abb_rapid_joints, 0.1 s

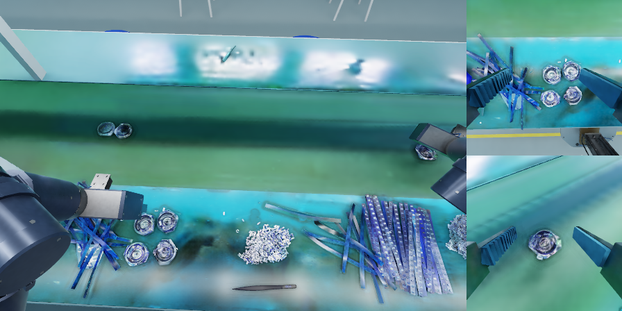R joints 142 -94 34 55 -3 -84 -99, 620 -350 48, 57 -38 -73, -55 -83 0, 78. L joints -108 -77 116 -134 -17 129 -36, 392 421 111, 27 -2 -96, -2 -100 1, 92. Camera 233 179 621, 50 2 -87, 4 -100 0
T_ROB_R: MoveAbsJ [141.8,-94.2,33.6,54.7,-3.4,-84.3,-98.8], vmax, fine, tool0;
T_ROB_R: g_MoveTo 77.8;
T_ROB_L: MoveAbsJ [-108.0,-77.1,115.9,-134.1,-16.9,128.8,-36.3], vmax, fine, tool0;
T_ROB_L: g_MoveTo 91.6;

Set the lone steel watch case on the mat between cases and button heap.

T_ROB_R: MoveAbsJ [141.7,-94.3,33.5,54.0,-3.4,-83.7,-98.5], vmax, fine, tool0;
T_ROB_R: g_MoveTo 78.6;
